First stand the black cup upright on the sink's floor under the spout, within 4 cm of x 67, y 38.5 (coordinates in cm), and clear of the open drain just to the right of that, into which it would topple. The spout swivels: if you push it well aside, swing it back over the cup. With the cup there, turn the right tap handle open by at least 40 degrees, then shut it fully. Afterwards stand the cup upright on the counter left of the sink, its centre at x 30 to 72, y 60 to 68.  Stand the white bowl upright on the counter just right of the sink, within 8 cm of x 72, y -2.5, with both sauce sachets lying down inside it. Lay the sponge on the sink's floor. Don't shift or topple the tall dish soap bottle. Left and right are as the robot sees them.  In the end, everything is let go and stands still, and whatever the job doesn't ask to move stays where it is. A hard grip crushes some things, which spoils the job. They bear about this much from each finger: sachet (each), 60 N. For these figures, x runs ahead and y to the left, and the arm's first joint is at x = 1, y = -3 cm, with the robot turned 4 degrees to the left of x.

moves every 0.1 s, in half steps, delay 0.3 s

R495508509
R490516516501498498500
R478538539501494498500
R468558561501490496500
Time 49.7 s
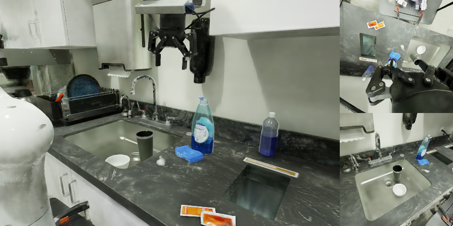C515 R502511411495599511411491545089e418449321

R458576576502488494500
R453584585504488495500
R450588586504488495500
R450586586504488495500
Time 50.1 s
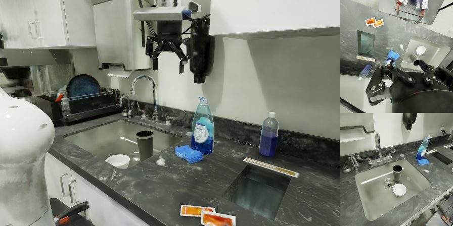C515 R499516416496599510409492541089e418448322

R451584584504488495500
R451584584506488496500
R451582584506486496460
R451584584506484496460
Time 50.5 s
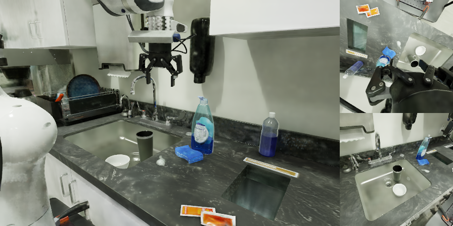C515 R492528429499599510406495533089e420448327

R453584585505482493460
R452584587505482493462
R455584586505480493471
R455584586505478493480
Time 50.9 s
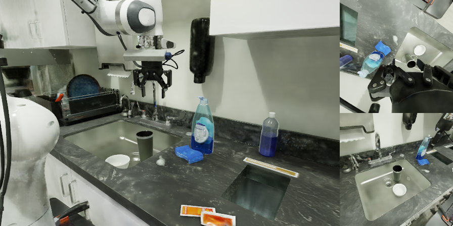C515 R484541441501599511403498524072e423447334

R457584585505478493489
R457584585503478492500
R459582585503478491500
R462582588503478491500
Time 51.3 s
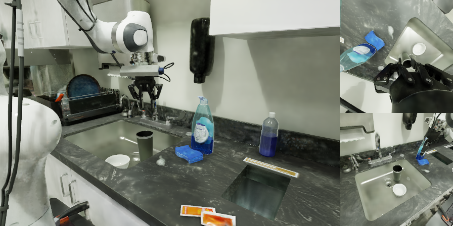C515 R477553454503599513401501514038e426448344

R465580592503480491500
R467580594501482492500
R468580597501484492500
R466580601501486492500
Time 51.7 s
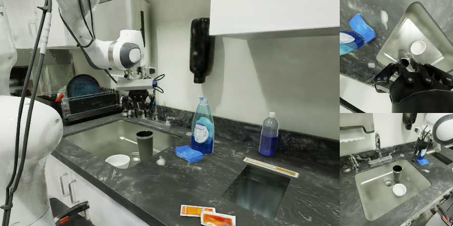C515 R468566465504599515400504503037e429450355

R466578601503486492500
R467578599503488492500
R476562580503492492500
R485548567502494494500
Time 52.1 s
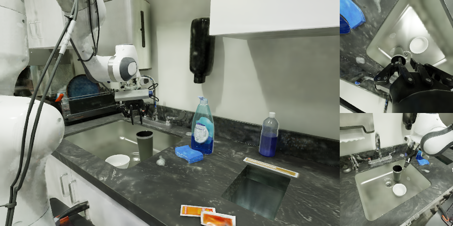C515 R462578477506599516400507494037e432454368

R497526545
R504508529
R510498519
R508494513
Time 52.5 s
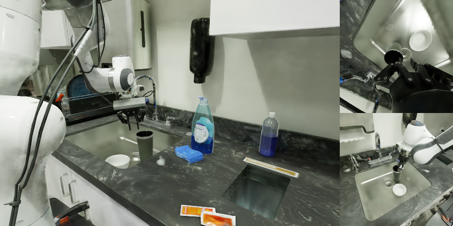C515 R456588486507598516401509488037e433460379

R509494510
R507496509
R506498506
R505500504
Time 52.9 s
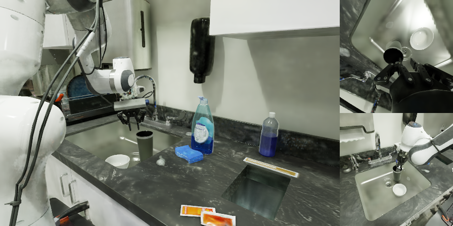C515 R456589488507598517401509488037e434461381

R504502501
R504502501
hold
hold
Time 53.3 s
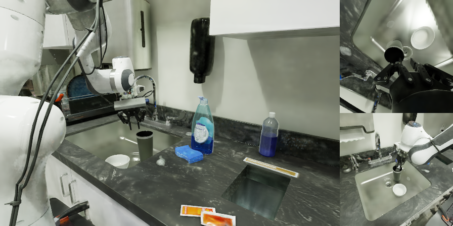C515 R457588489508598517401510488037e434461381

hold
hold
hold
R499508502
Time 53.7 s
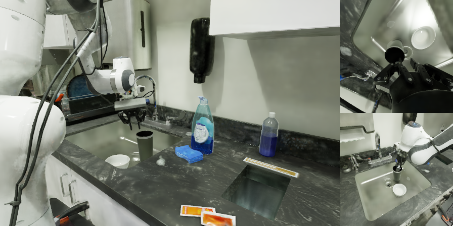C515 R457588489508598517401510489037e434462382

R501518503
R504540506497500501500
R507560511495500502500
R506564513
R507562515496500501500
R506550513
R505538510496500501500
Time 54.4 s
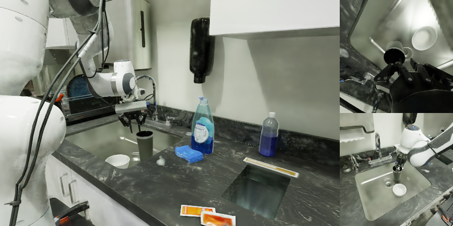C515 R458593490508598516401510488037e435463384

R503520510
R502508507
hold
hold
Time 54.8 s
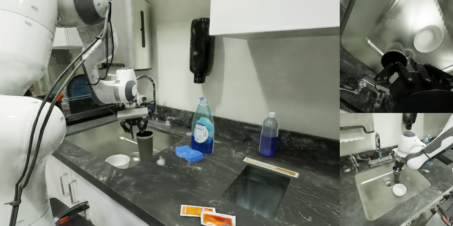C515 R459601491507599514401509488037e436468389

hold
R499498497
R498500495498500499462
R498500495498500499462
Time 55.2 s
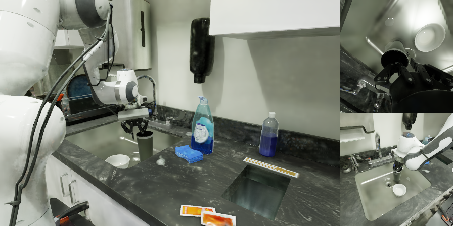C515 R459602492507599514401509488037e437469390

R498500495498500499465
R499500497498500499475
R499500497500500500484
R501500498500500500493
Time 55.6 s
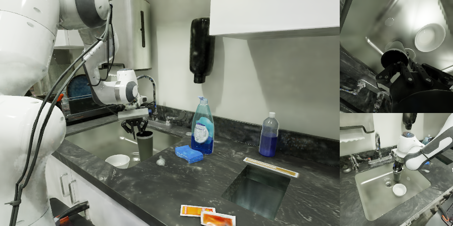C515 R459602492507599514401509488021e437469390

R501486498500500500494
R501474498500500500494
R501460498500500500494
R500448500
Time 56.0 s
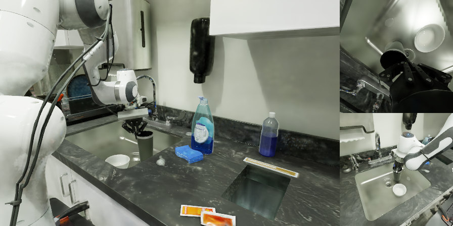C515 R459602492508599514401509488006e436469390

R500452500
R498460499
R496472499
R496480499
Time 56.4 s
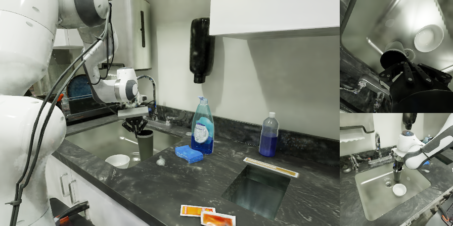C515 R459600492508599513401509488006e436468390

R494482498
R495484496
R495488496
R496492494
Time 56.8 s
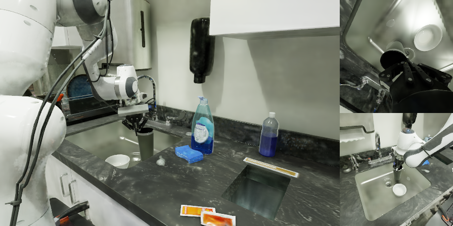C515 R459597492508599513401510488006e436467389

R496498494
R498502493
R498504495
hold
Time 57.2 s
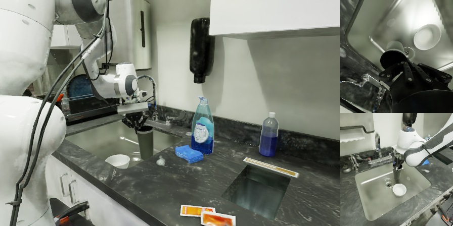C515 R459595492508599514401510488006e436466388

hold
hold
hold
hold
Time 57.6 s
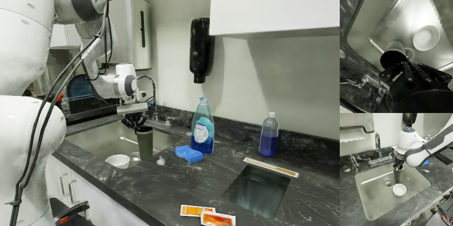C515 R459596491508599513401509488006e435466387

hold
hold
R490498511
R477496517
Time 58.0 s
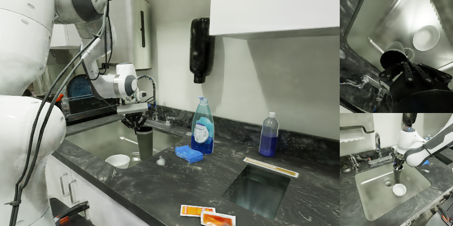C515 R459596491508599513401509488006e436466387

R445490540501498498494
R417484562501500496494
R387480591503500492494
R368480610499502491494
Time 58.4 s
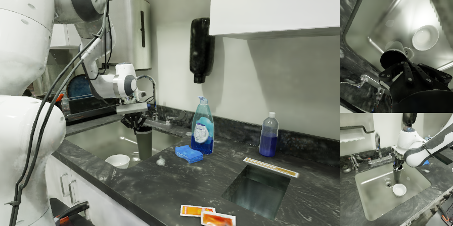C515 R457595492507599513401509487006e435466387

R373492629498500487494
R388506643499502485494
R433524642501504492494
R471540636504508499494
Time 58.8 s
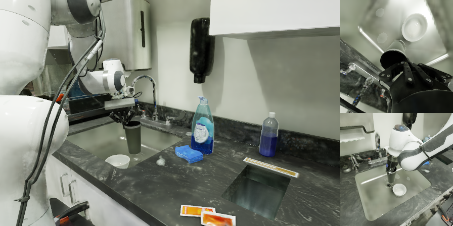C515 R439590501507599516402509485006e430467390

R511554612504510506494
R532562590504512512494
R527564561500510511494
R517560542500504506494
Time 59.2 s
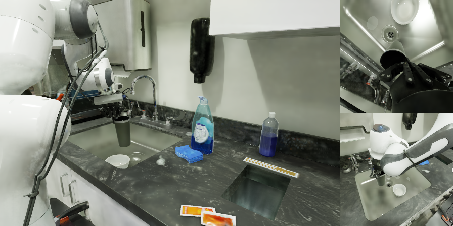C515 R425589518507598518402510484006e425475398

R504552531
R493546525
R492536523
R495526521
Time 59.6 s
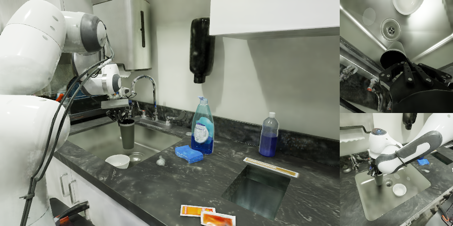C515 R429596524503598518401506488006e428483404

R497520520
R499518521
R500518519
R498518518
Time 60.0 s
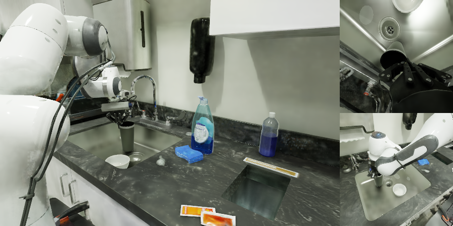C515 R429599525503598518401505488006e428485406

R498518516
R498514512
R499508508
R502506501
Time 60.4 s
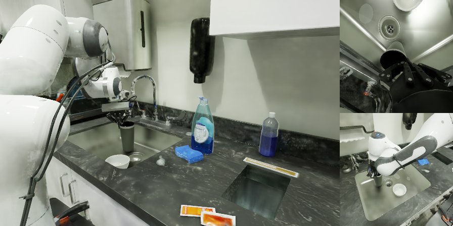C515 R429600526503598519401505488006e428486406

R504506495
R505506493
R505506493
R505506493
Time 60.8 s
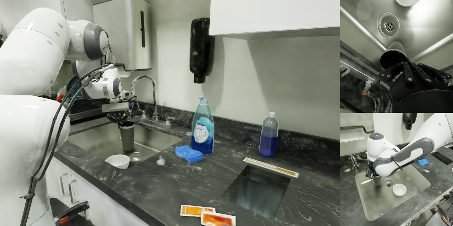C515 R428601528502598520401505488006e428488407

R505506493
R505506493
R505506493
R505506493498502499526
R503506492498502499526
R503504492498502499525
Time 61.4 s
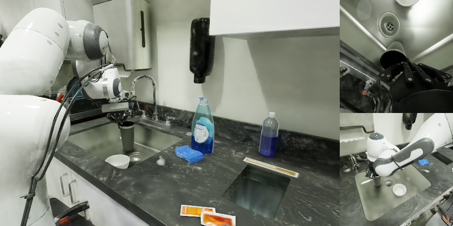C515 R428601528503598520401505488006e428488408

R499496496500502500516
R494476498502500501507
R493462495
R494430487
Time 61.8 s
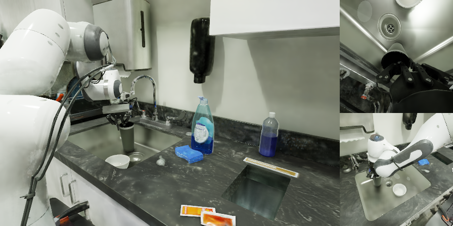C515 R429603527503598518401506488028e428489408

R494402476
R498396457499492496500
R504402436501484490500
R522410408502466477500
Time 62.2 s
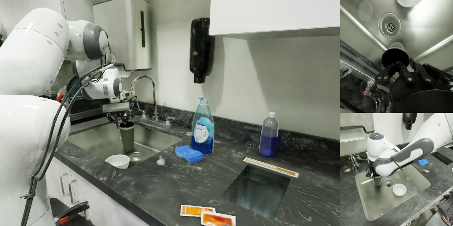C515 R429600528504598519401506488032e428487407

R543414386504450465500
R576418383505442463514
R599422382504440465514
R628438401500444470511
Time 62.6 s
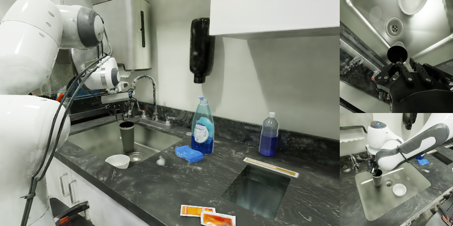C515 R431587524508597521403512480032e427478400

R649450421498448476500
R660470451497448478500
R662482475497448480500
R659496499494444476500
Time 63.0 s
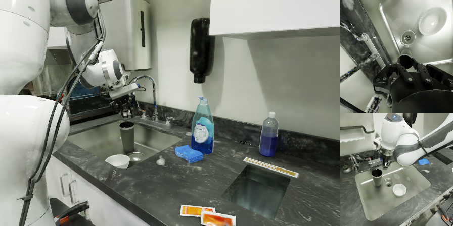C515 R447577512518595524415528456046e429467389

R655504519492442476500
R650512543490440473500
R652518562490440473500
R638522572492446476500
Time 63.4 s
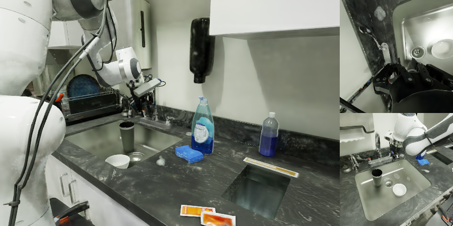C515 R473575506523594525431534436046e437465386

R624524574492452480500
R591518566495464485500
R565512555495472490500
R534504542498482493500
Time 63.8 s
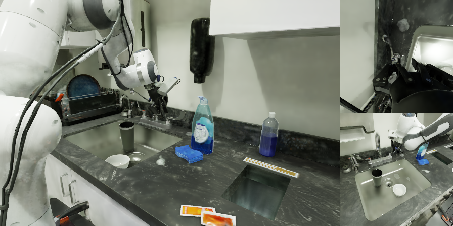C515 R496577510528593525455536419046e445471390

R515496531499488496500
R505492521501492498500
R501492515501494498500
R500492511
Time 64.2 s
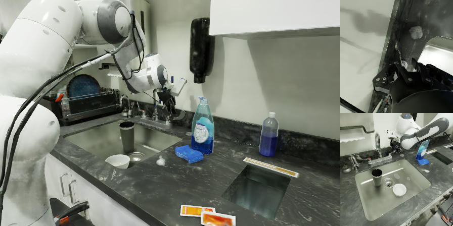C515 R506580516529592527466536413046e450478395

R501492509
R502494507
R502498505
hold
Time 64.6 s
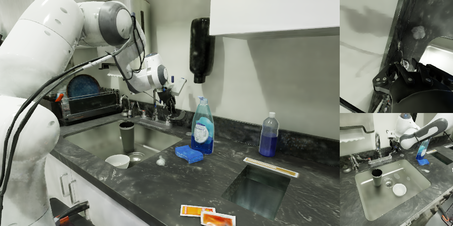C515 R506580517530591527468536413046e451479395

hold
hold
hold
hold
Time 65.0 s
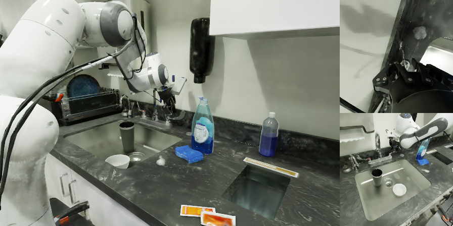C515 R507579518530591528469537412046e451480395

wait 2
R504510501
R507520505
R513540511
R519554517
R522556521
R522550523
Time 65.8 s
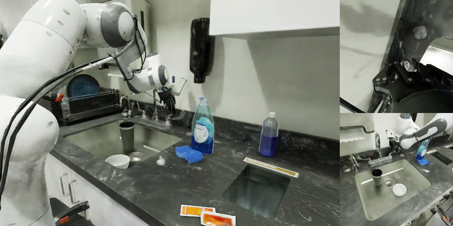C515 R506580518529592527469536412046e452481396

R518530521
R513514517
R510502514
R509496510
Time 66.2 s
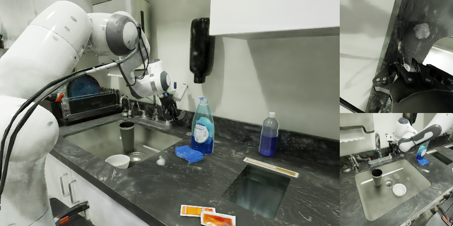C515 R508588519529592526469535412046e454485399

R506496508503498499460
R506498506503498499460
R505500504503498499460
R503502503503498499466
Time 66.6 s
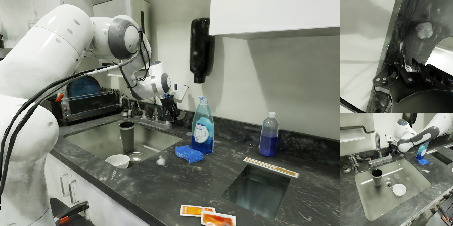C515 R509589521529592526469535412045e454487400

R502502501500500500475
R498502499500500500484
R497504497498500499488
R497504497498500499488
